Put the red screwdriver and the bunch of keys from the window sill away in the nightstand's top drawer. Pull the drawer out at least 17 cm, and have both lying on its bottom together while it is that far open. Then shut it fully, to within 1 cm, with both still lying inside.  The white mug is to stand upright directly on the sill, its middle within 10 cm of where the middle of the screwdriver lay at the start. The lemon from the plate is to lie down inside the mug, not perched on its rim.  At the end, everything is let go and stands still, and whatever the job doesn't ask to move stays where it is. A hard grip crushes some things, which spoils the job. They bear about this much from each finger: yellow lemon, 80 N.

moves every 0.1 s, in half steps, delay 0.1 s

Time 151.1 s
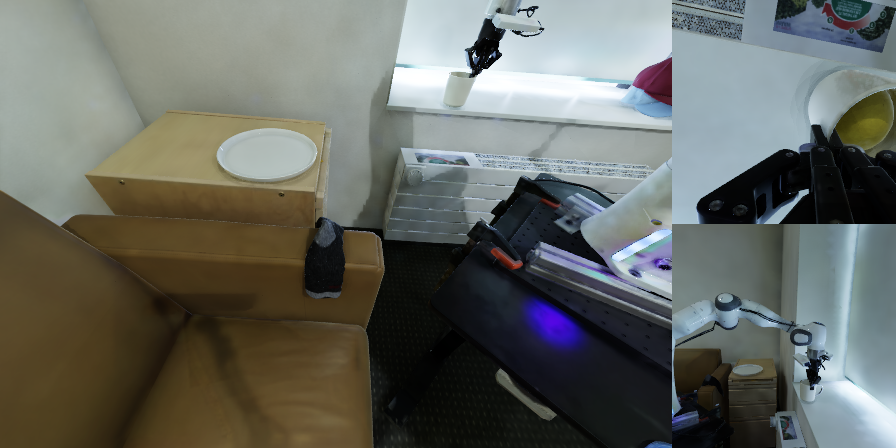C547 R621569496495600495401495486006e598468388

R494500528508500504495
R494506526508500504495
R495506524508500504495
R495506524508500504495
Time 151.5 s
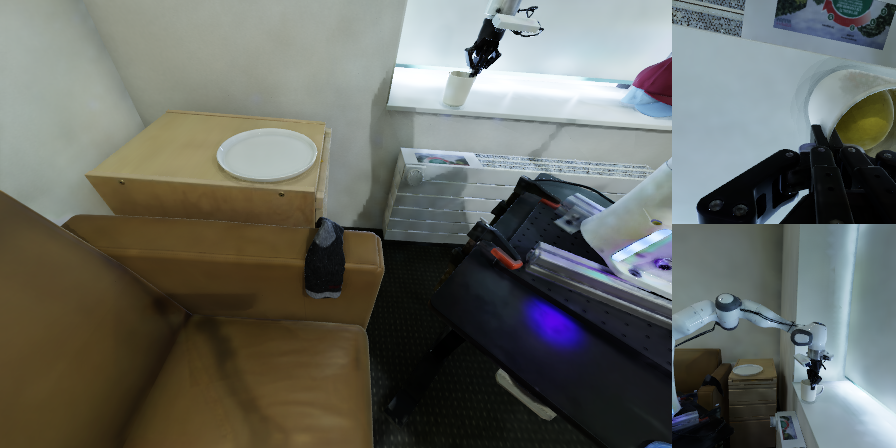C547 R622569497495600496401494486006e598469388

R495506522508500504495
R495506522508500504495
R495506522508500502495
R495506522508502502495
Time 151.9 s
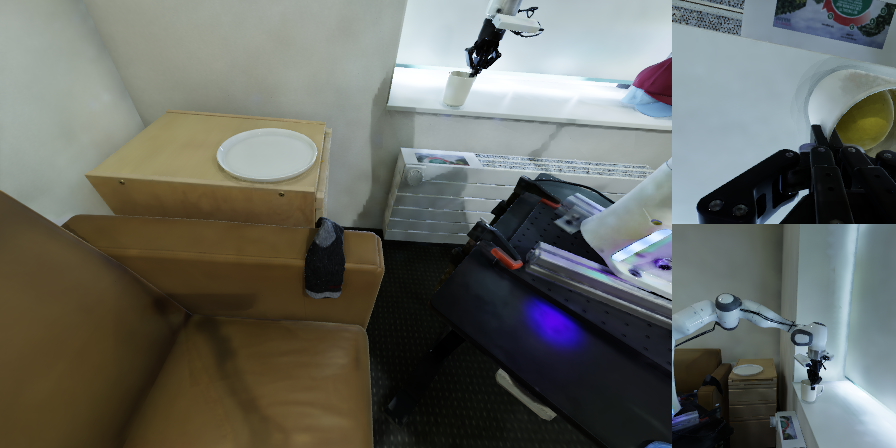C547 R622569497494600496401493486006e599469388

R495504520506502502495
R495504516
R497504510
R498502506
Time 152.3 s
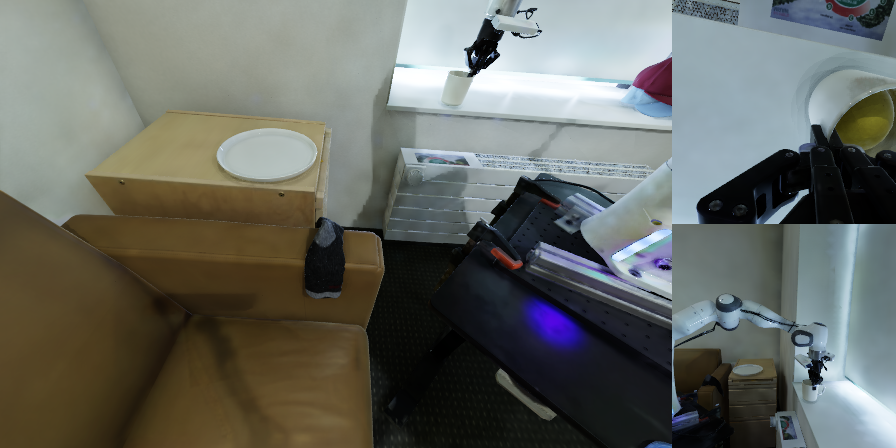C547 R621570500493600498401492486006e599469389

hold
hold
hold
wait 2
R500502500500500500521
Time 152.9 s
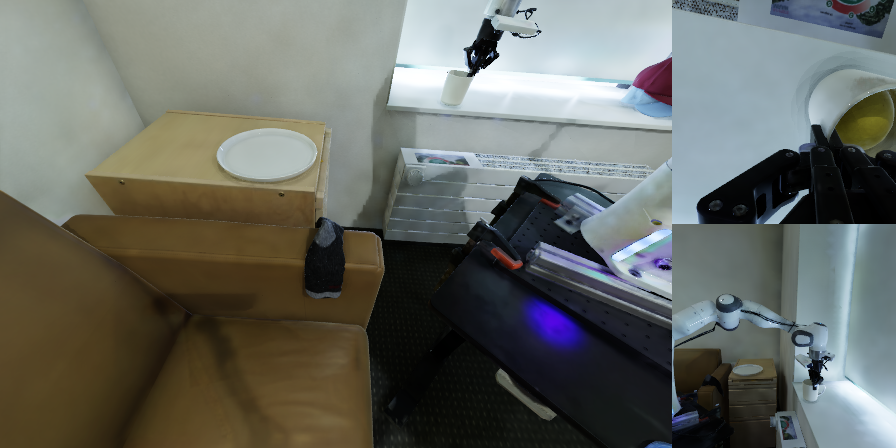C547 R621570500493600498401493486006e599470389

R500502500500500500521
R500502498500500500520
R504494496500500500510
R504484496
